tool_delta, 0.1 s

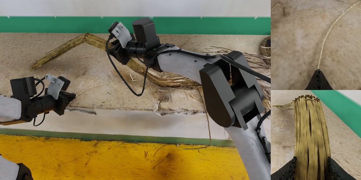R -116 515 534, -80 36 48, 49 -6 87, 37. L -276 630 390, 51 61 60, 80 -9 -59, 1. Camera 646, -4 83 55, 100 5 0

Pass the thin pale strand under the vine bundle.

R500500500500500500478 L539483498529511489499
